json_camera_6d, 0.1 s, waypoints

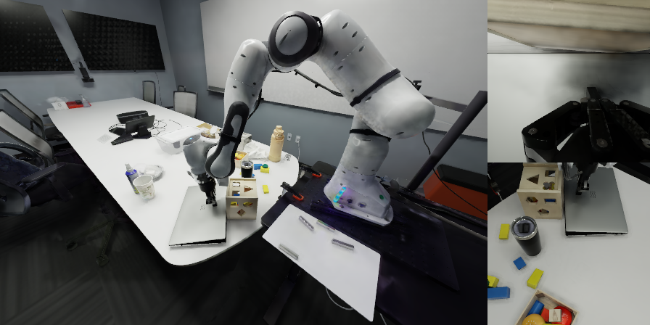R -140 200 747, 14 82 55, 7 54 -84, 0. Camera 628, 2 -84 -54
{"arm": {"position": [-0.140, 0.200, 0.747], "rotation": [0.987, -0.161, -0.018, 0.073, 0.543, -0.836], "gripper": 0.000}}

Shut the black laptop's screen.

{"arm": {"position": [-0.149, 0.218, 0.756], "rotation": [0.990, -0.138, -0.002, 0.075, 0.543, -0.836], "gripper": 0.000}}
